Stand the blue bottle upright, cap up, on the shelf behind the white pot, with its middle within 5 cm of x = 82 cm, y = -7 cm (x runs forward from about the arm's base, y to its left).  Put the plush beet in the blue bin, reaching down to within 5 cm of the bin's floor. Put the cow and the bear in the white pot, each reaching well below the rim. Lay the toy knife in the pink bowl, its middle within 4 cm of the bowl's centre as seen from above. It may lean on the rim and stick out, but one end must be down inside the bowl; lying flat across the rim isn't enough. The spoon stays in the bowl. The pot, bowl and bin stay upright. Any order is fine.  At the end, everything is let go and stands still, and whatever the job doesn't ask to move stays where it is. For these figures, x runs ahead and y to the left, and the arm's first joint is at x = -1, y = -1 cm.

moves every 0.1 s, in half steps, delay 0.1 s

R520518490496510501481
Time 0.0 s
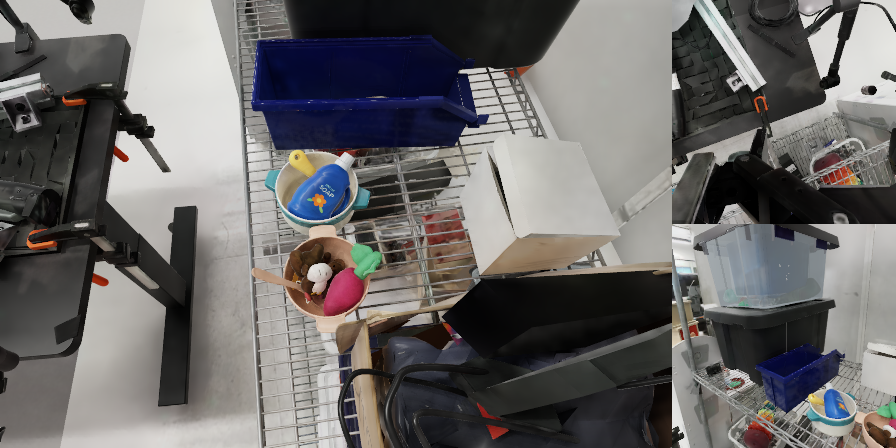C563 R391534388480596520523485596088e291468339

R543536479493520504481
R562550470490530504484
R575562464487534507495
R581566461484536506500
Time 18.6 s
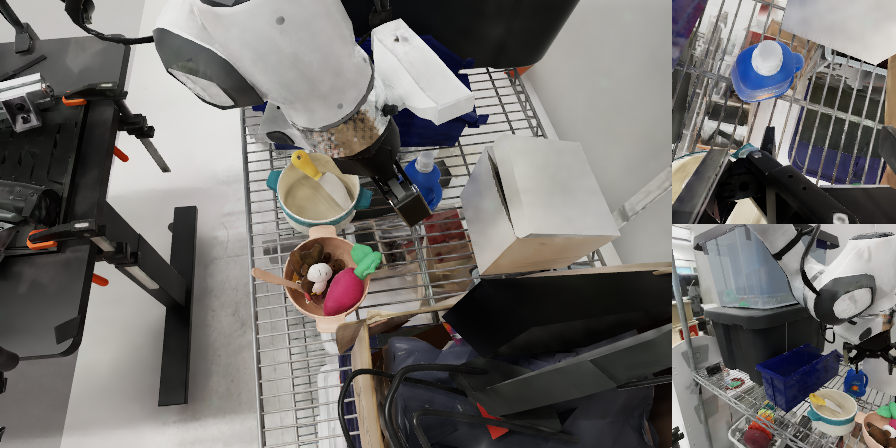C563 R522623321539592505542487410077e397509341

R462490432491470543500
R474496451496478531500
R479504451497478530500
R479512451499478528500
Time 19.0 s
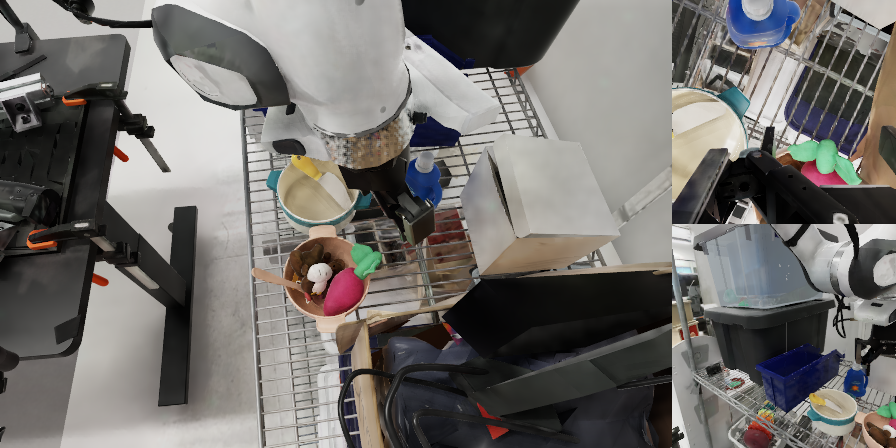C563 R517620314521598503555491417077e398510339

R479512451497478530500
R486510458499484523500
R489508464501486518500
R489508467502486517500
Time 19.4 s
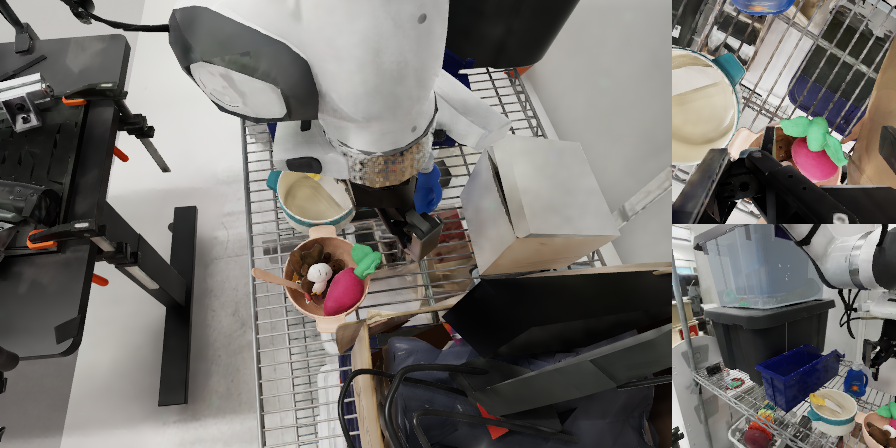C563 R515621309510599503563496422077e399514336

R487506468502486517500
R486504467502486517500
R486502467502488517500
R486502467501488518500
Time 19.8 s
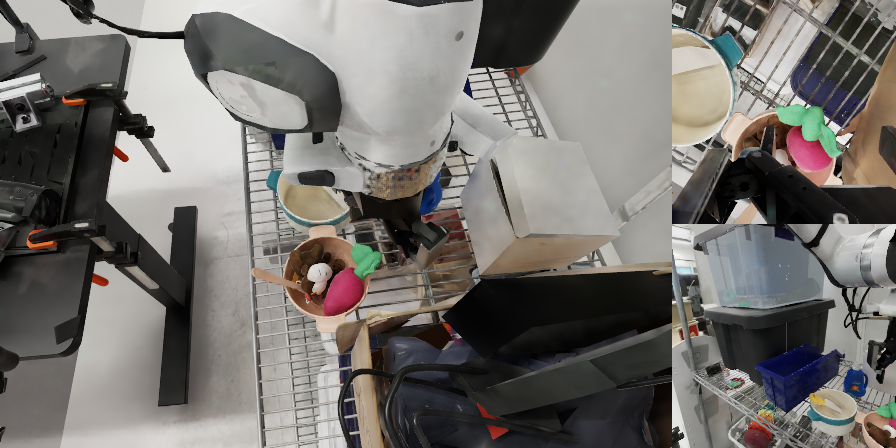C563 R514621306504600503567499426077e401519334

R487502471502490517500
R490504477502492511500
R491504481502494509500
R491504484503496506500
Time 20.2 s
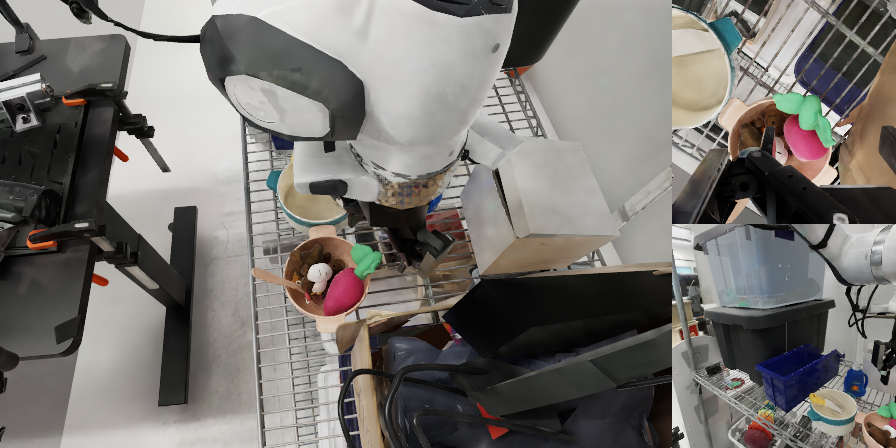C563 R514621304499600502570502428077e402523332

R488500487503496506500
R488498487504496507500
R488498487503498506500
R493500490
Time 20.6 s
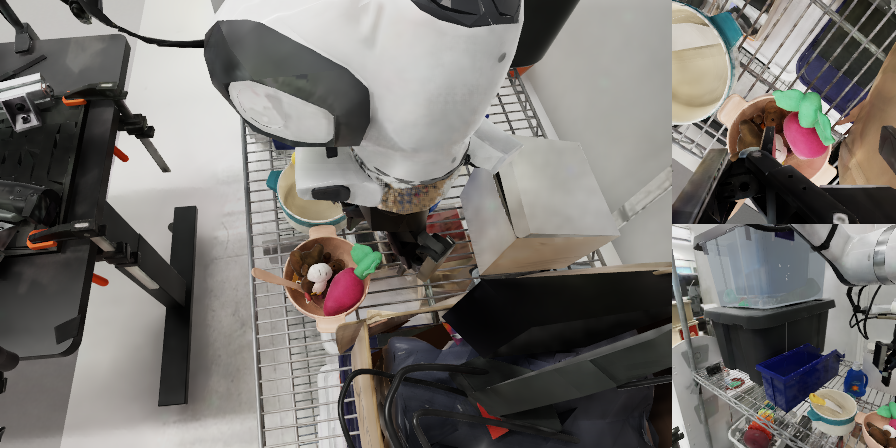C563 R513621303497600503571504429077e402525331

R497502497
R500502503
R500502506
R500500506
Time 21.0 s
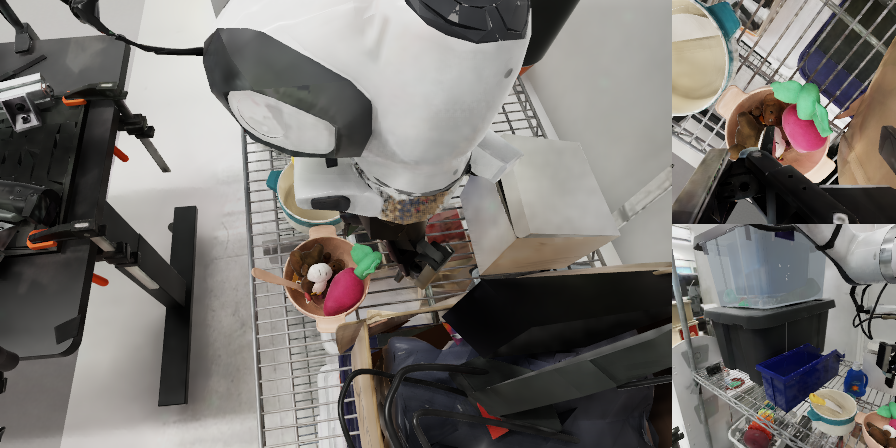C563 R512621301496600503571505429077e402526330

R500500506
R500498506
R498498504
hold
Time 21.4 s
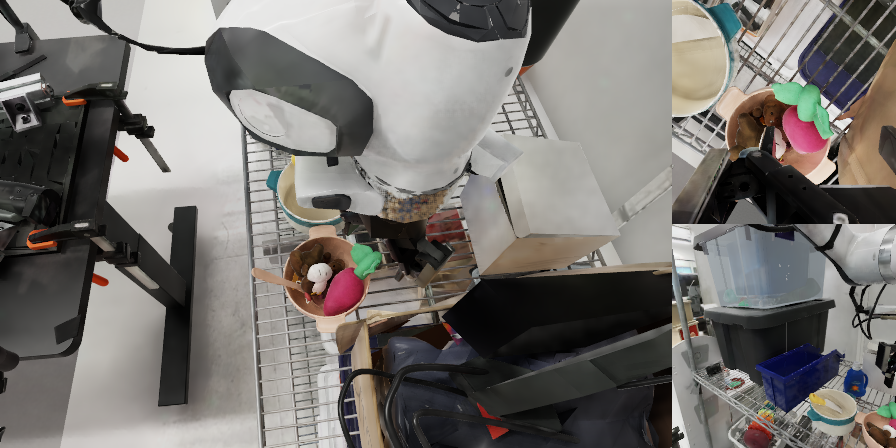C563 R512622302496600503571505430077e402526330

hold
hold
hold
R490516501500498500484
R484530504500494500484
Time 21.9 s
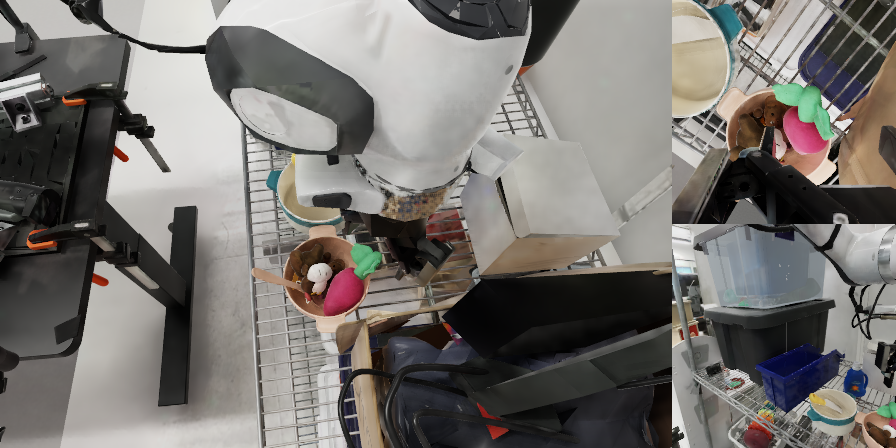C563 R512622302496600503571505430076e402526330

R483534505501492499488
R486536505500494497500
R491532505
R494528505
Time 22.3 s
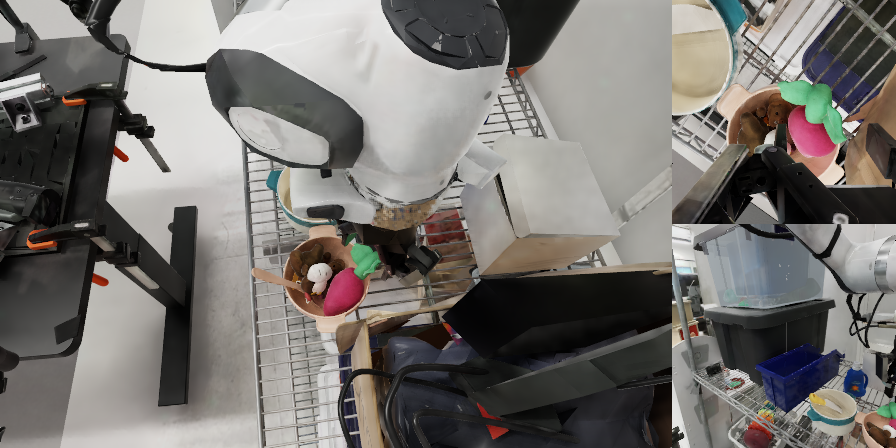C563 R510627302495600503572506431062e402526331

R497522506
R498520504
R501520504
R501522504
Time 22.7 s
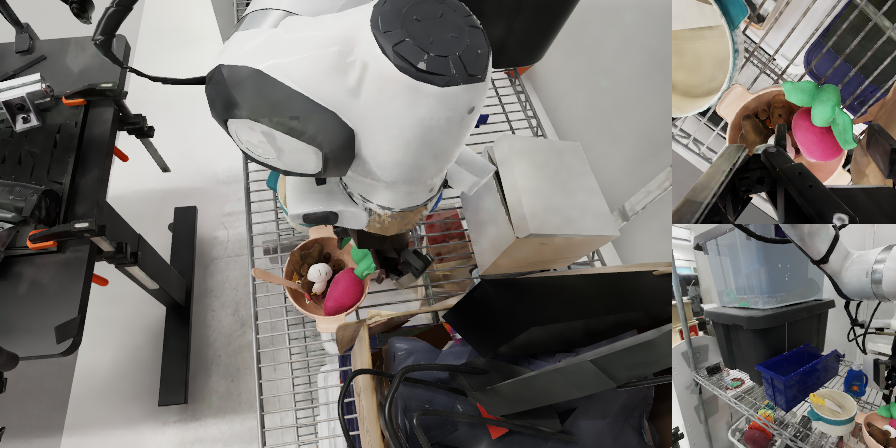C563 R509630302495600503573506431062e402526331

R504522504
R504518504
R507514505
R508512503
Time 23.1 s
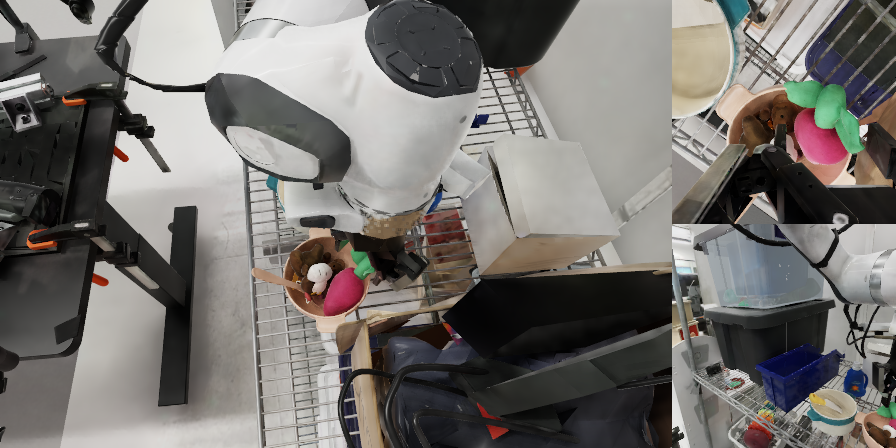C563 R508632303494600503573506431062e402526331

R508510503
R508510503
R508510503
R506508503
R504506502
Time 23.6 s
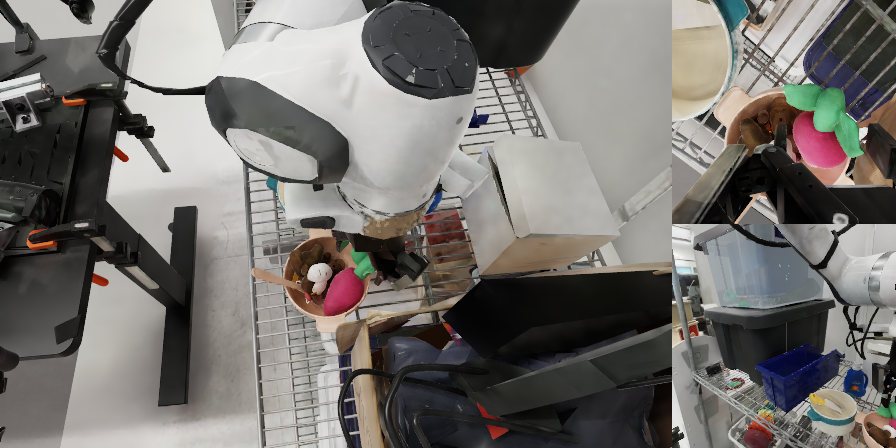C563 R509632303496600502573505432062e402526331

hold
hold
hold
hold
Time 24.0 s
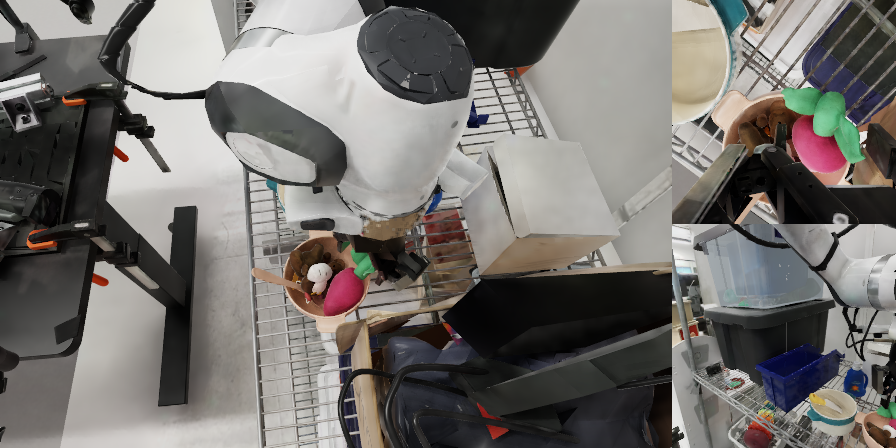C563 R509633303496600503573505432062e402526331

hold
R500498500501500501460
R500498500501500501460
R500498500501500501460
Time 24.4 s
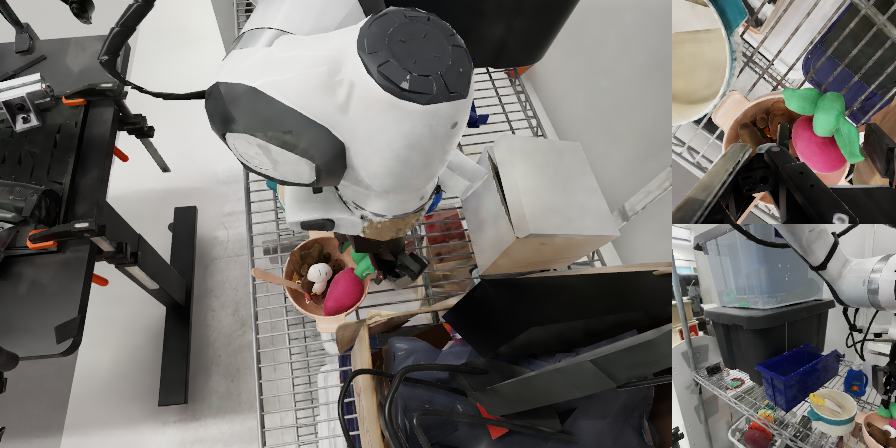C563 R509633303497600503573505432053e402526331

R500498500500500500460
R500498500500500500462
R501498501500500500473
R501496501500500500483
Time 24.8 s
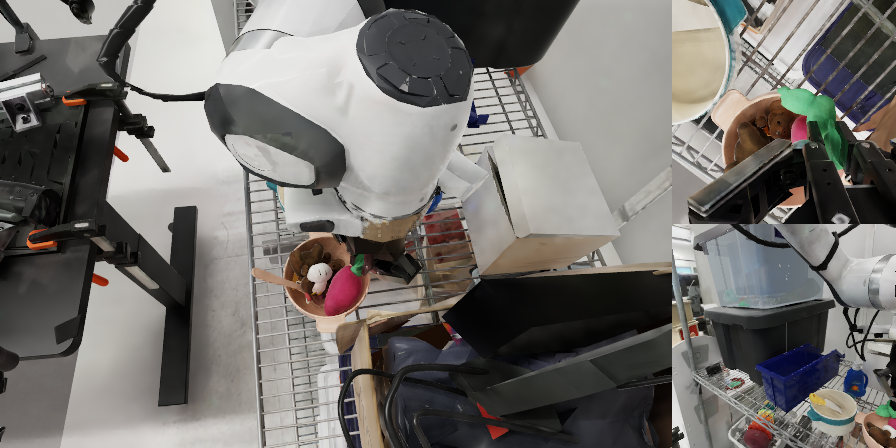C563 R509633303497600503573505432012e402526331

R501498501500500500493
R499462501
R499426501
R497392500
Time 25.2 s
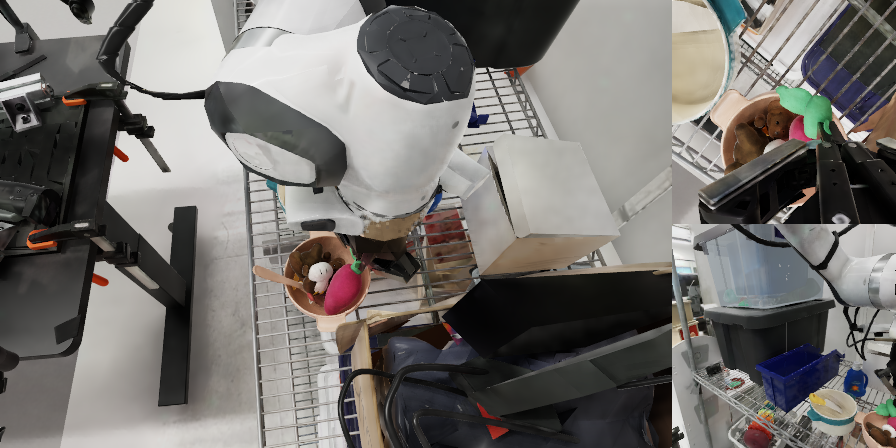C563 R510632303497600503573504432002e402525331

R491368502
R481362518504494504498
R472366531505488506499
R459382562510478505499
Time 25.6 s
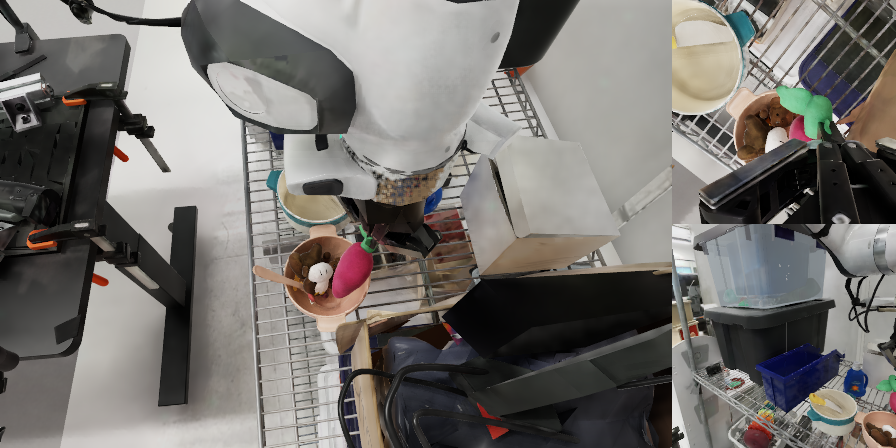C563 R512615304499600506574504433001e400518331

R452398590514472503499
R443410612517466504499
R438414622518464502499
R437428615520466501499
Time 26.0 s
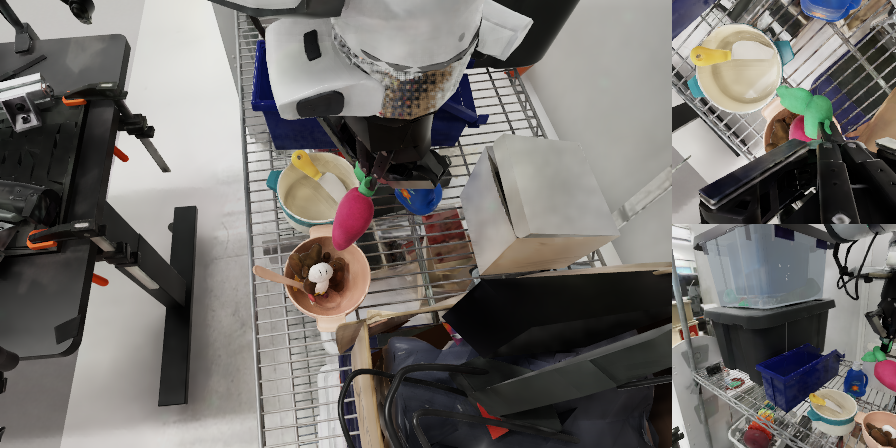C563 R510599316499599512583507445001e396508334

R437440606520468501499
R439452594517472501499
R439466591517472501499
R441476592517472498499
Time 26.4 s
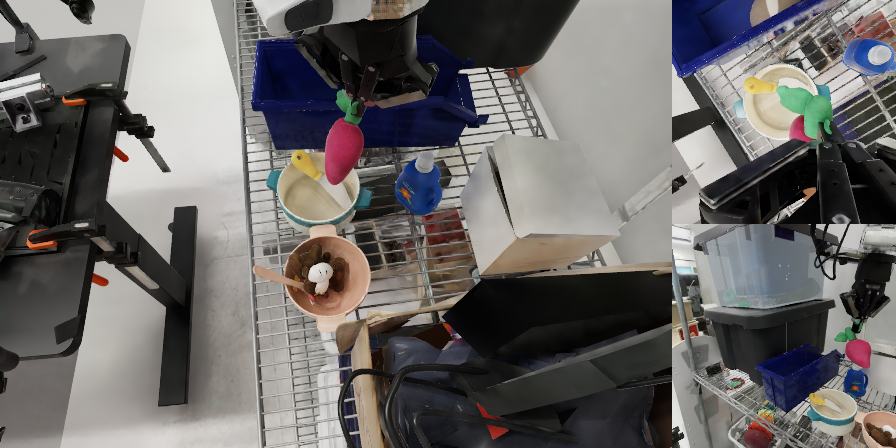C563 R506589334499597522592510462001e391498337

R444482592517472498499
R445492594517472495499
R449502593516472494499
R452508590516474491499
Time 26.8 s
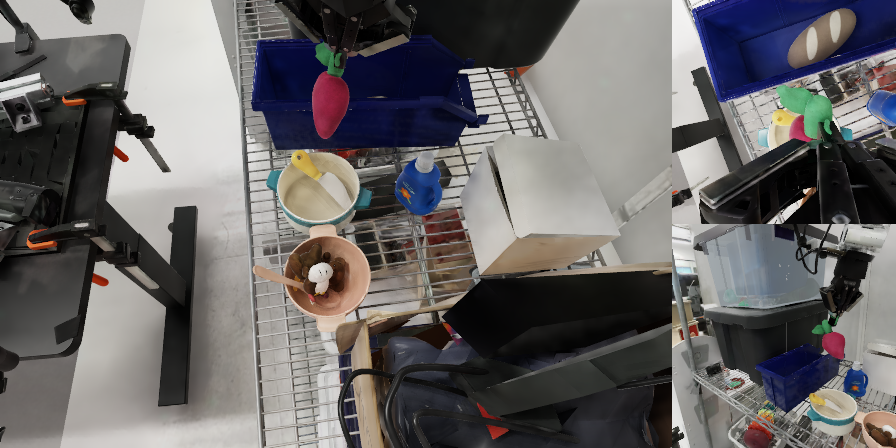C563 R501586347497595531596511476001e388493338

R454518589515474489499
R455526587515474489499
R457528580513476491499
R464524558509484492499
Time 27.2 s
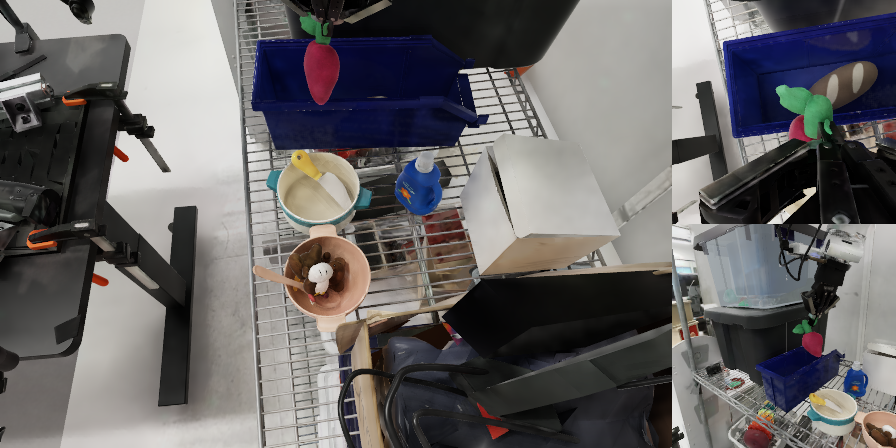C563 R497588361496592539599508491001e386491340

R467522547506488492499
R470518538506490492499
R470516536505490493499
R472514531503492494499
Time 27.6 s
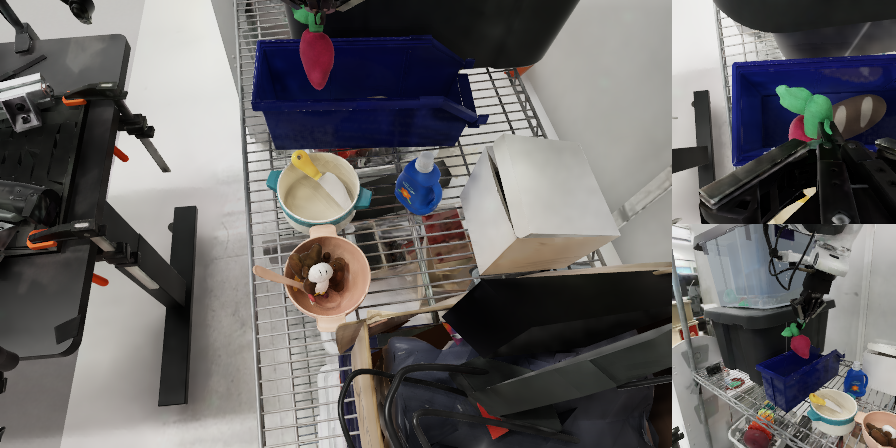C563 R495591369496590544600504500001e385490341

R475512526502494496499
R475510520502496496499
R478510517502496496499
R477510516
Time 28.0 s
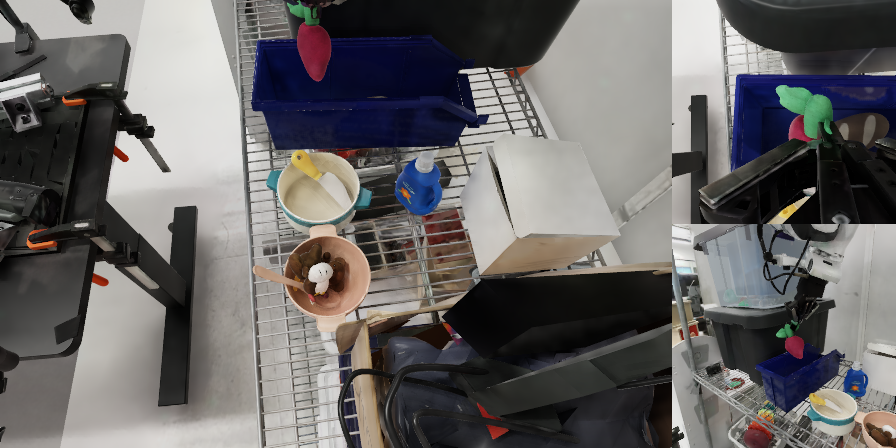C563 R494593374496589546600502505001e385490341

R478510515500496497499
R478510515
R481508509
R481508503
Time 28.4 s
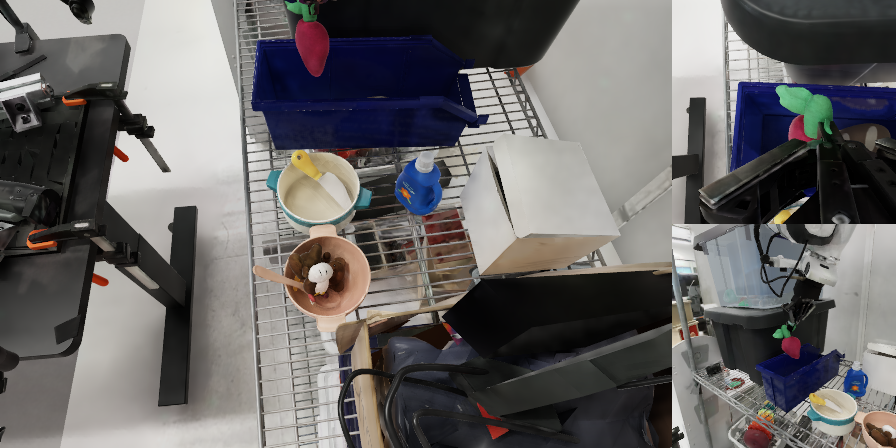C563 R493593376496588548600501507001e385490342

R483506499
R485506498
R485506498
R485506498
R485504498
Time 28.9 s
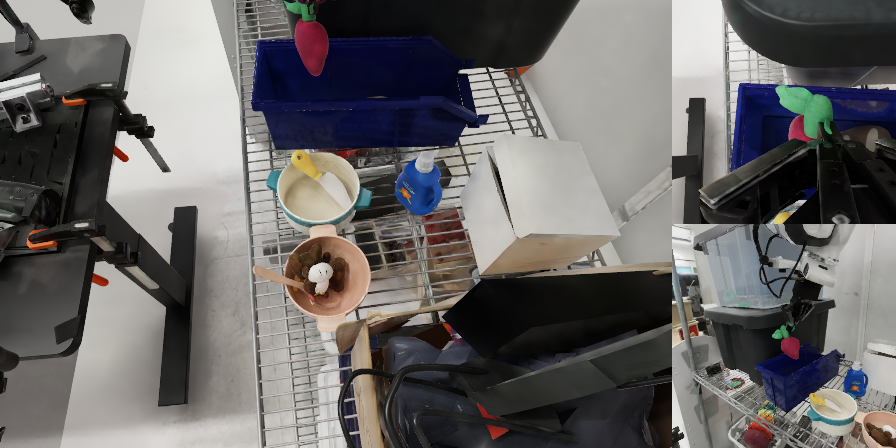C563 R492594377496588548600501507001e385489342

R489502500
R493500498
R497498497
R502500496
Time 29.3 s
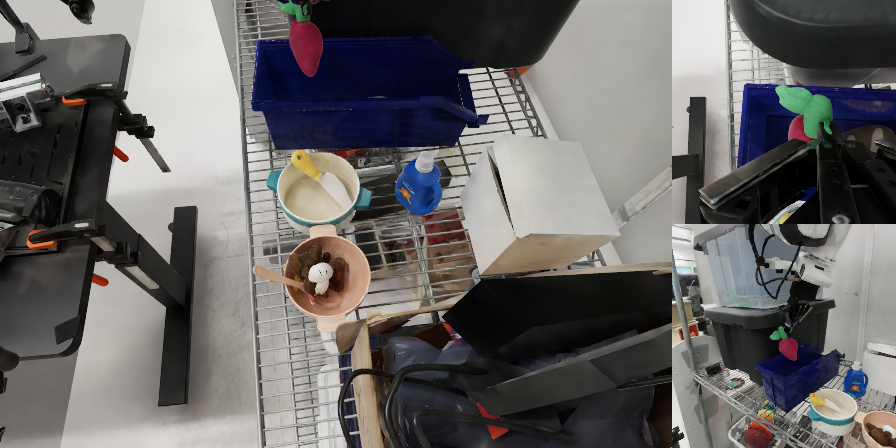C563 R490594377496588547600500507001e383488342

R503502497
R503502497
hold
hold
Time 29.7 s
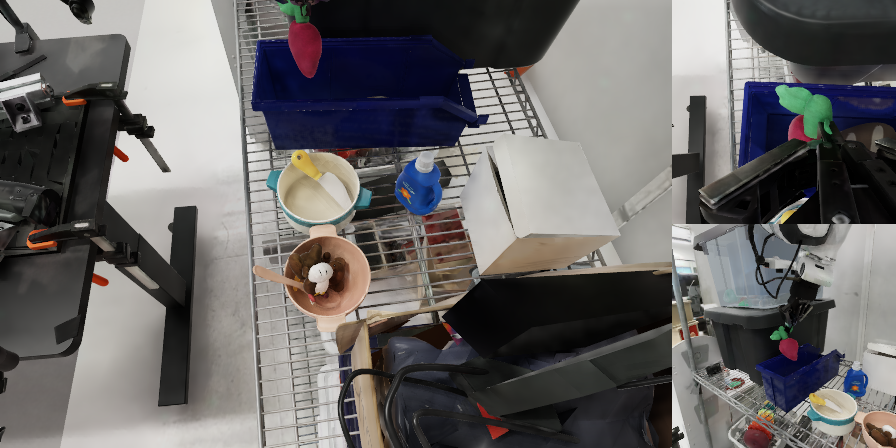C563 R490594376496588546600500507001e383488342

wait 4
R519508509
R536516516
R529546514
R519574509
R507596502
R506576500
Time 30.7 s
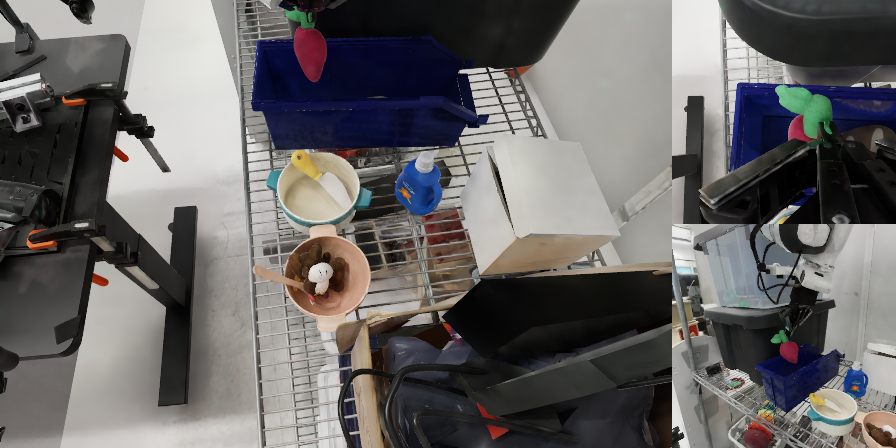C563 R492599378496589546600501507001e386491343

R500576500
R496578498
R492580500
R493568501
